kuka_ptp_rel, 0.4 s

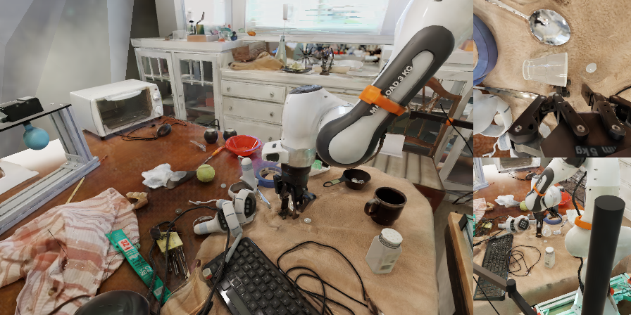R joints -20 23 21 -131 -15 152 -51, 521 29 26, -2 1 -100, -90 44 2, 43. Camera 380 533 506, 46 -72 -52, -85 -53 -1

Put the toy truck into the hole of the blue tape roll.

PTP_REL {A1 0.17, A2 0.17, A3 -0.15, A4 0.07, A5 0.08, A6 0.05, A7 0.00}
GRIP(42.3)
